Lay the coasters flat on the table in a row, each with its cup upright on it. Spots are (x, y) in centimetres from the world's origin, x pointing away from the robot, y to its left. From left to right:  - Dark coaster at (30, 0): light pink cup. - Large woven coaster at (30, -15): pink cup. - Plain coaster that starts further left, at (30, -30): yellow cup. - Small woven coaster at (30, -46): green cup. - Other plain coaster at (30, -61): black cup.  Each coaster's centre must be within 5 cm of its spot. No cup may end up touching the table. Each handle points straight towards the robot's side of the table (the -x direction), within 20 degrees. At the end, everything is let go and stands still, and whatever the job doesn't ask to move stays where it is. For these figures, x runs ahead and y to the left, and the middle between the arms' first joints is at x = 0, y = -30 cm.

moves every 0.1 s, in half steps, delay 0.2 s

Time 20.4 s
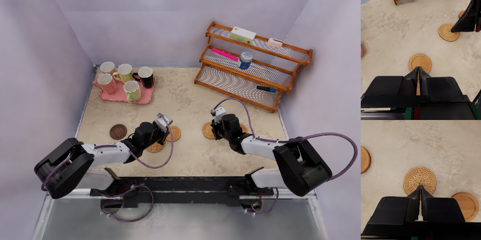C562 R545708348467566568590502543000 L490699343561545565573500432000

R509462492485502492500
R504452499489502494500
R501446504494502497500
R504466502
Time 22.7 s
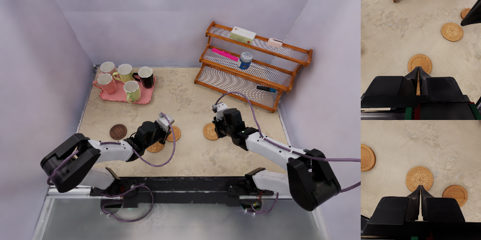C562 R547701346470572562591501542000 L492702345561547564573500432000

L528518518510502490500
L518518510510500490500
L508522500507500493500
L500530492504500496500
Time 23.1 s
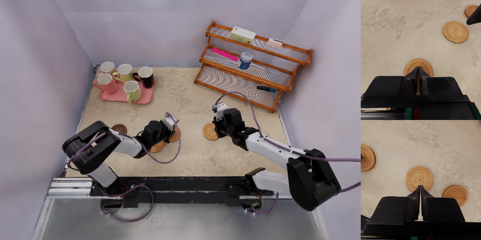C562 R547701346470572562591501542000 L496708349561547564573499431000

L499526490
L499528487500502503500
L507530490496502507500
L517532495494504508500
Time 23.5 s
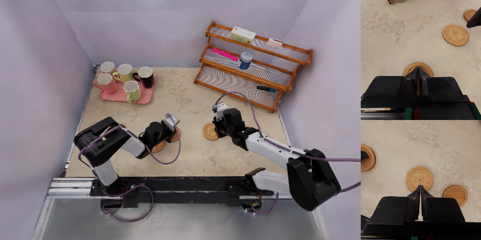C562 R547701346470572562591501541000 L499709351563541566572499431000

L537530504493506507500
L546532511493506507500
L545530510493506510500
L541530506493506510500
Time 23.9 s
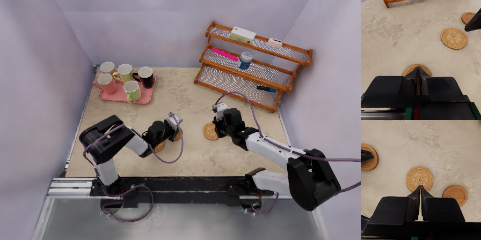C562 R547701346470572562591501541000 L504709353565540565571499430000

L526528498493504510500
L514528495494502508500
L506512495494502508500
L503494494494500508500
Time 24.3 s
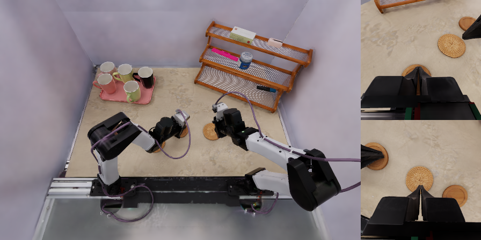C562 R547701346470572562591501541000 L511709356566540563569499428000

L489476483494500508500
L474458469496500507500
L465452459
L455466452
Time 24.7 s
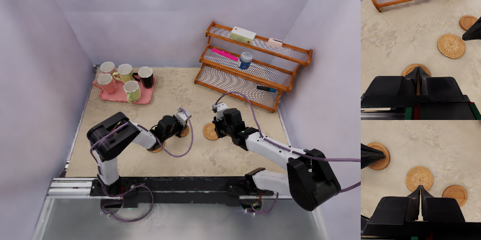C562 R547701346470572562591501541000 L512708356566543562569499428000

L459502456493500507500
L467528465491500511500
L478530477493500510500
L482526481496500507500
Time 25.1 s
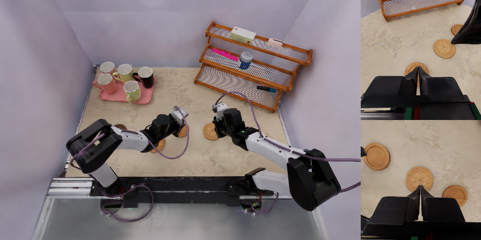C562 R547701346470572563591501541000 L509698353567540563569500427000

L484522482494500505500
L484522482496500504500
L486516485
L495506491
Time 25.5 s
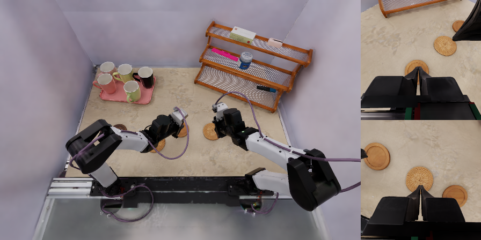C562 R547701346470572563591501541000 L507700352566543562569500427000

L500494497
L504490502
L503492503
L501496501
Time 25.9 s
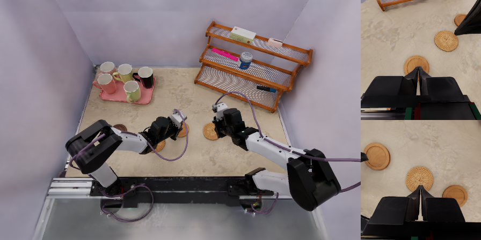C562 R547701346470572563591501541000 L506703350565545561569500427000

hold
hold
L493470507504498496540
L485444514509496492540
L455420525509492492540
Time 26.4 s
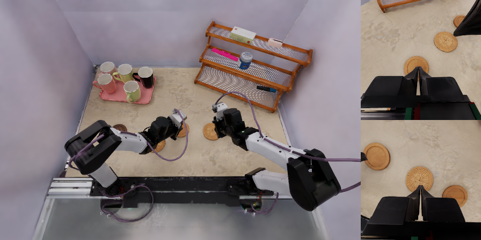C562 R547701346470572563591501541000 L506702350565544561569500427003

L427416533506490497540
L385444544494484508540
L364472545484484518531
R489498497500496500500 L356496548472484523509
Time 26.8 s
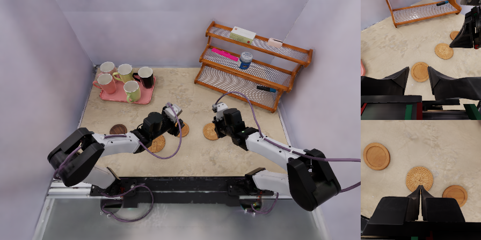C562 R547701346470572563591501541000 L501687354566534567572500430066

R478498494500494500500 L358500551470486523500
R445492488504486502500 L364484557471486519500
R416490480506478503500 L364472557474486513500
R378486472508470506500 L365470561476484512500
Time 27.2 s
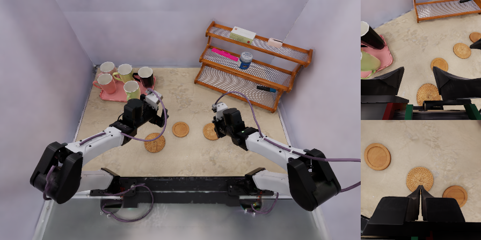C562 R546700346469572562590501543000 L477682365552543573581501442085

R355482471510466507500 L363472568476482509500
R340482469512464510500 L370496578474480508500
R335482471514462512500 L373520584471478508500
R334484472515464513500 L394544577472478505500
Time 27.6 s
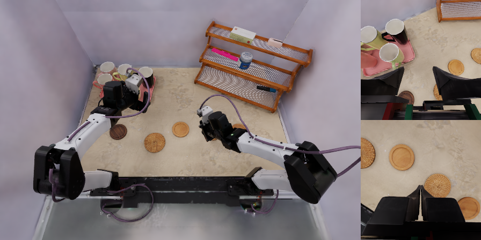C562 R527699341457570557581502559000 L454673377539550578589502454085

R331486472515462513500 L413550571474478505500
R328488472515462516500 L442542552480484502500
R330490471514460517500 L458532540486488502500
R351494473512464516500 L470518523491492503500
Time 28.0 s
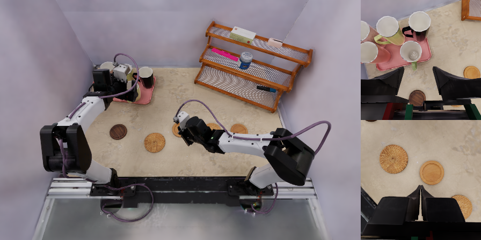C562 R501699335442565549565502576000 L438678390527559576594500466085

R368494473511466514500 L478508515496494501500
R403494476508472512500 L481504509496496501500
R428492479505478509500 L484504509
R461494485504484504500 L484504509
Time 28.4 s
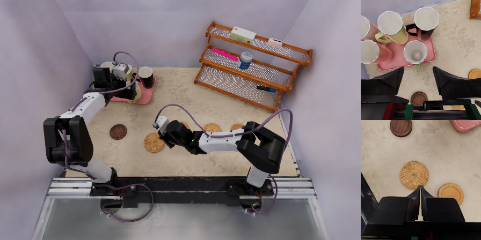C562 R478700332431559542553502585000 L435681392525562575595500469085

R478494488503488503500 L484504509
R489498488503490503500 L486504508
R492502488501492501500 L491506503
R493502490501492501500 L497504500
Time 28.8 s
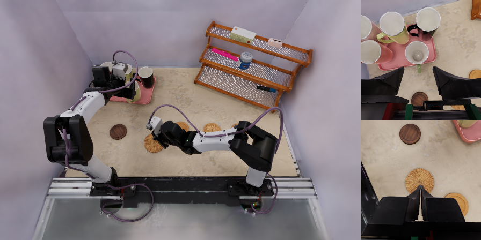C562 R472699331427556539548502588000 L434681393524562575595499470085

R495504489501492499500
R496506490501494499500
R497506491
R500504494
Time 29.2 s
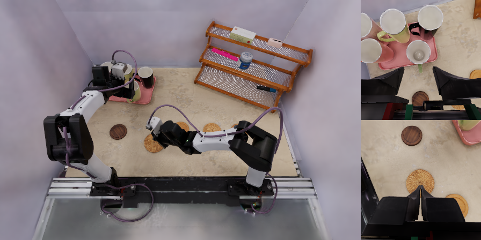C562 R472698331426555538546502589000 L433682393523564574596499470085

hold
hold
hold
hold
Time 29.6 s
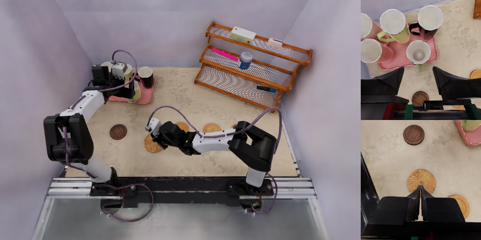C562 R471699330425555537545501589000 L433681393523564574595499470085

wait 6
R493508501
R482516501500500500500
R469532502499498501500
R456544503
R462540506
R469528505501498507500
R481518504501500507500
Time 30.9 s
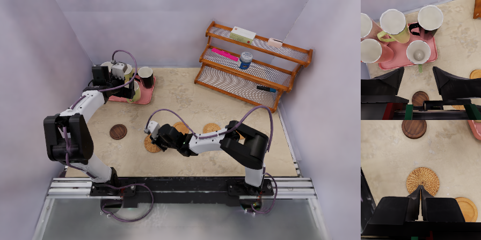C562 R470707329427558535544501590000 L433682393523564574595499470085

R496532498500500500500
R503532500
R510534505497502494500
R516534518496506493500
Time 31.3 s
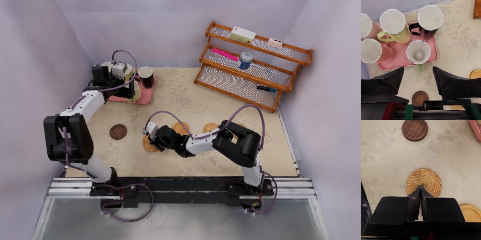C562 R467708330424555536544501590000 L433682393523564574595499470085

R520536533495510491500
R525536556495514491500
R529538574495518491500
R528536591495522491500
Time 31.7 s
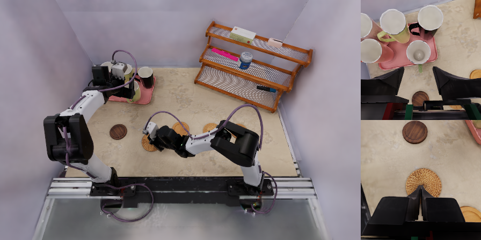C562 R465708331423552537544501590000 L433682393523564574595499470085

R529536596495522489500
R526536583495520489500
R525536570493518487500
R522534550493514487500
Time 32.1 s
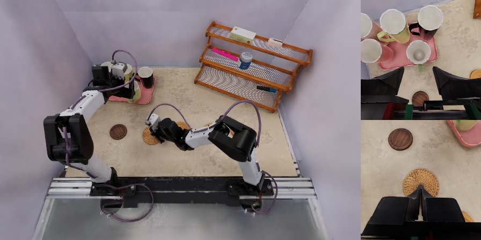C562 R466708344425550543551502586000 L433682393523564574595499470085

R523534539493512487500
R520524528493510487500
R518514522493508487500
R515490519493508487500
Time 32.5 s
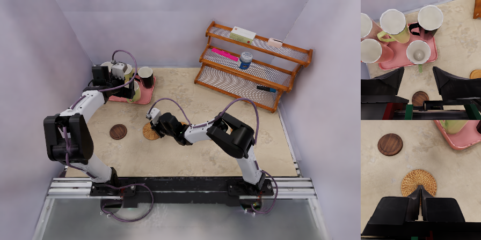C562 R466708350426549546554503584000 L433682393523564574595499470085

R512466519493506487500
R515458516496506490500
R519448515496506493500
R517448515500506497500
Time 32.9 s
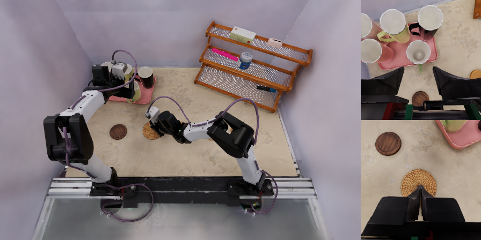C562 R466708351428552545554503584000 L433682393523564574595499470085

R508450517503506500500
R504456519504506502500
R502460520504506502500
R499458520504506504500
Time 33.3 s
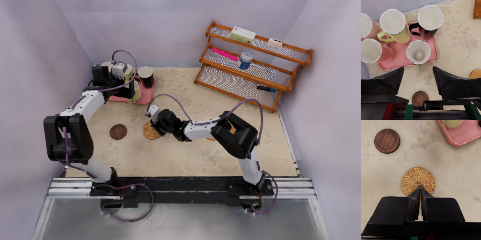C562 R469707350430557544555503583000 L433682393523564574595499470085

R498456521504506504500
R497458520505504506500
R498466516504504504500
R500482508
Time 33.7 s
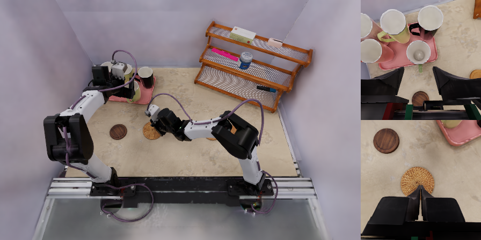C562 R469705351431557545556502583000 L433681393523563574595499470085

hold
R503512497
R503512497
R500510497
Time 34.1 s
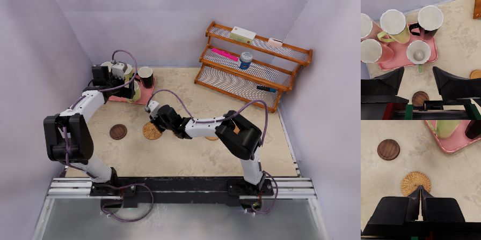C562 R468700353431554547557502582000 L433681394523563574595499470085

R500510497
R500510497
R500510497
R501508499
R501510499
R501508499
R511476500501502504500 L505514506
R523446501505506509500 L508528512
R559416499508516512500 L512552524500498500500
R593390497509526516500 L513570532
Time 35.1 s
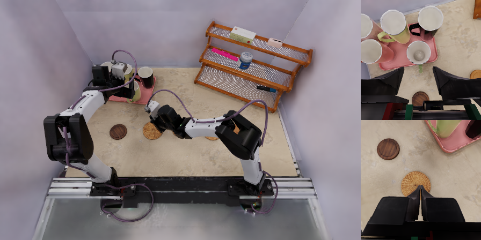C562 R469700353431555547557502582000 L433682394523563574595500470085

R636392499508536514500 L519564537499496499500
R660408501504544510500 L521550540
R681440497500550503500 L520524544
R688466493494552497500 L517500553504494499500
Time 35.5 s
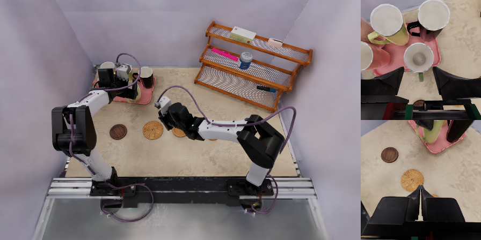C562 R482685353433547557566502575000 L435691399524564573595499470085

R691478488490552495500 L514490550506496500500
R693484486489552494500 L513494543
R694488485488552493500 L508502523
R693496481485550490500 L507506507
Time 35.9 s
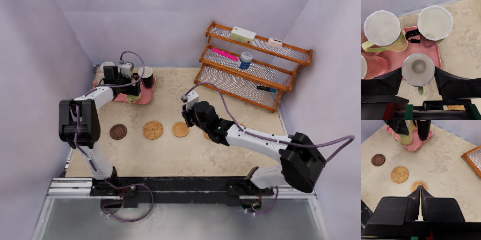C562 R509674353447544573582504557000 L437692407523563574596499471085

R692506479482550487500 L504508496496496501460
R689514476478548485500 L503506494496496501460
R686520473474548484500 L502506493496496501460
R682520472471546486500 L502506493497496500460
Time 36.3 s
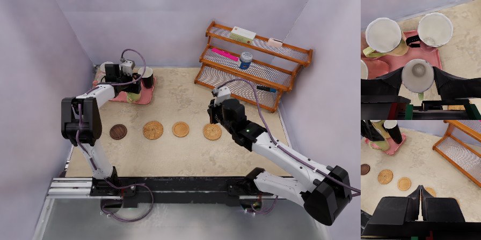C562 R538665353468544584594505533000 L438692409523562575596499471080

R675512473471542489500 L500472494497496500460
R666492476475538494500 L497436494
R658470478483534497500 L497416491
R651458479487530498500 L499398493506500500490
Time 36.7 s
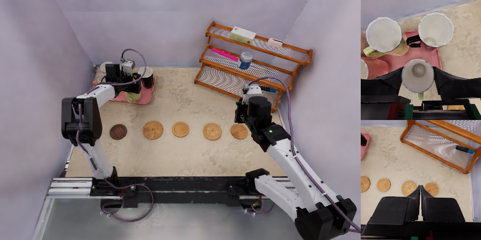C562 R569665352498553585600503501000 L438692409522563574596499472080

R629460480490524498500 L505376487513500499490
R611464487492518500500 L511356479516500499490
R570480492490508501500 L539358472517498498490
R543492496491500503500 L566370465520498498490
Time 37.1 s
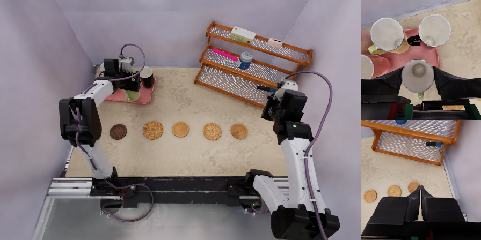C562 R597657349521556580597501474000 L437687407521567571596498473080

R510500499493494501500 L608410448514496498490
R497500500496490501500 L632450433509494497490
R491500503496490501500 L643488421501490499490
R493500504497492503500 L641508417499484499490
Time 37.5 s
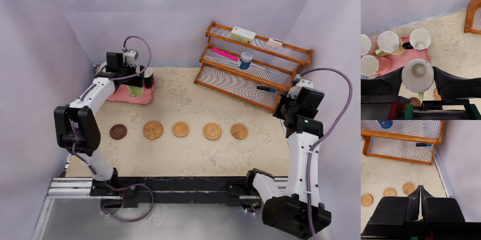C562 R605655348525558577595501469000 L449673403521563575596500472080

R494498505499494501500 L633500422501480499490
R496500504499494501500 L627484425506476497490
R496500504 L624472428509476497490
L623472429509474497490
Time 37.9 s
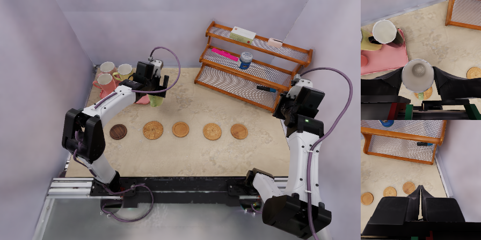C562 R605655348523559577596501470000 L477676389522567571596500471080

L625472435509474497490
L629472445510472496490
L628476446510472496490
L624482442507472499490
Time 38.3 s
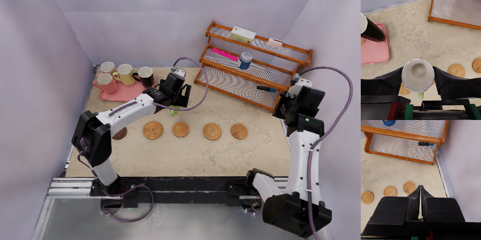C562 R604655349521559578596502472000 L501676375519566572597500474080

L622482440508472500490
L621482439507472502490
L609486441507474502490
L595490444506474503490
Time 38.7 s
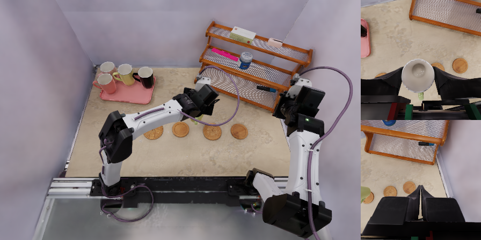C562 R604655349521559578596502472000 L527675364517565574598499479080

L558512459505476506490
L526530475505478509490
L490540493505482511490
L476534506507484510490
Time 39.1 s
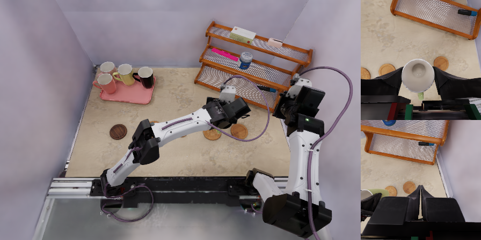C562 R604655349521559578596502472000 L550677353515564575599496484080

L474508516510488507490
L474492519510488505490
L477488519511490503490
L477488519511490503490
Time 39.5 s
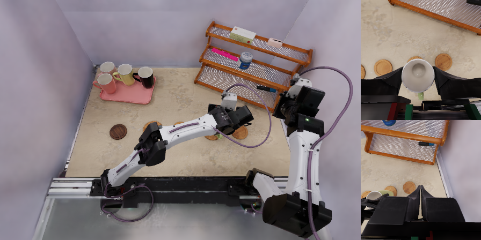C562 R604655349521559578596502472000 L550684351510566574599499487080

L478488518510492505490
L478486518510492505490
L482484516508494503490
L486486511507496502490
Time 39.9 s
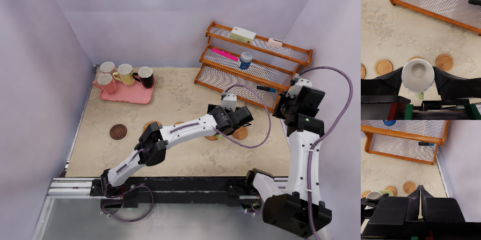C562 R604655349521559578596502472000 L549684351509565575599500488080

L491488505
L496484504
L501476504
L501474504503500494490
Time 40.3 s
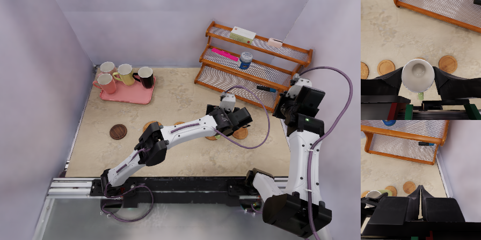C562 R604655349521559578596502472000 L547685352505564577599504490080

L503476503502500493490
L503476503
L501482501
L501494501
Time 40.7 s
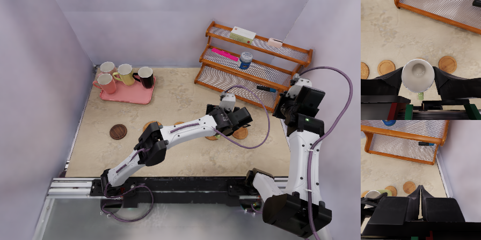C562 R604655349521559578596502472000 L547684352506563577599503490080

hold
L501508499
L501508499
L501508499
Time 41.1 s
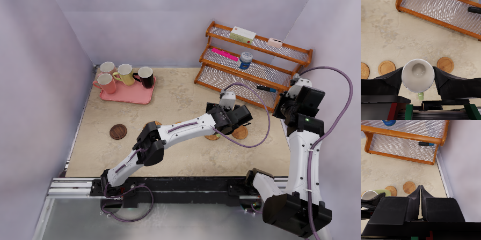C562 R604655349521559578596502472000 L547681353507562578600501491080

L501508499
L501508499
L501508499
L501508499
L501508499
L501520501
L503532503
L503548503
L500562503498502504490
L501560501
L503550503
L504534502
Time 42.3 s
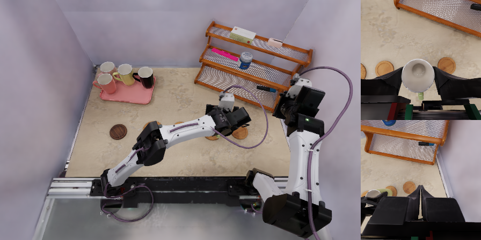C562 R604655349521559578596502472000 L547686353507562578600501491080

L504526502
L500522500
L499520499
L499520499
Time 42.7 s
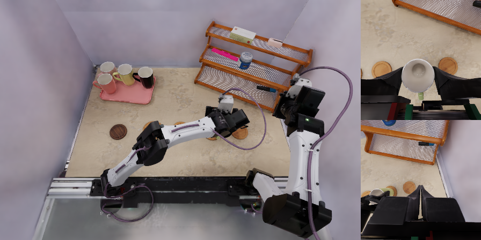C562 R604655349521559578596502472000 L548689354507562578600500491080

L497520497
L497520497
L497520497497502503514
L499516499497502503506
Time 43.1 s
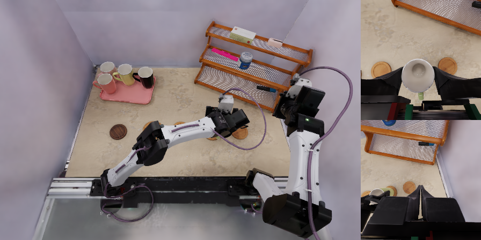C562 R604655349521559578596502472000 L548689354508562578600500490080

L499512499497502503506
L500508497
L497510494
L497510494
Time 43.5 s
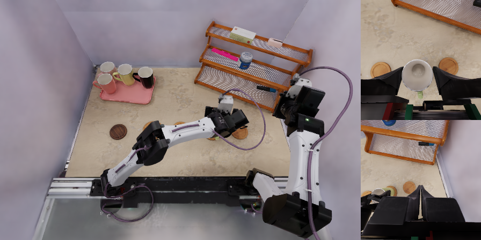C562 R604655349521559578596502472000 L548690354508561579600500490085

L496492484497500500500
L497476476
L494458462
L492440453497500503500
L492384450500500494500
L489334447505502487500
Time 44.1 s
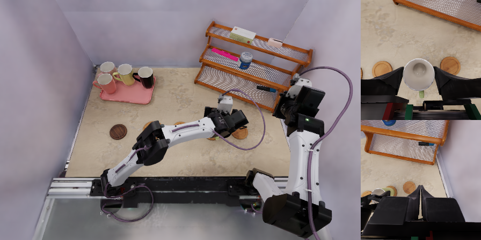C562 R604655349521559578596502472000 L547691353506563578600502490085

L461322473508504482500
L435322498511504479500
L400370536509510486500
L386426569507516496500
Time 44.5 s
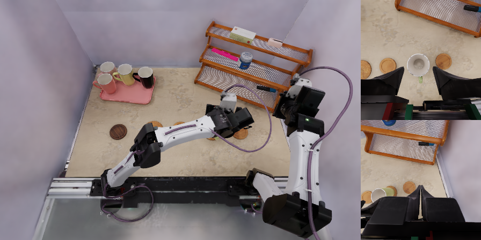C562 R604655349521559578596502472000 L547678348509563577599500488085

L375482601506522503500
L383504612505528506500
L393506608504536504500
L403492604506542500500
